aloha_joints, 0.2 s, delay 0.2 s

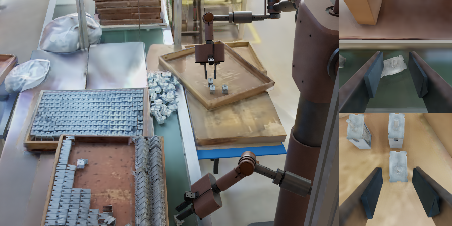R joints 110 -30 -107 -73 93 91 -95, 338 -533 29, 0 53 -85, 100 -2 -1, 38. L joints -88 -88 113 -107 19 60 -27, 575 346 30, 74 1 -67, 2 -100 1, 32. Camera 705 1507 1312, -6 -80 -59, -100 8 0
[-1.532, -1.535, 1.973, -1.865, 0.333, 1.046, -0.480, 0.42, 1.927, -0.529, -1.863, -1.277, 1.623, 1.590, -1.660, 0.48]

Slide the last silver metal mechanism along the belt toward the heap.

[-1.541, -1.523, 1.982, -1.846, 0.332, 1.036, -0.494, 0.41, 1.938, -0.497, -1.842, -1.304, 1.647, 1.622, -1.639, 0.48]
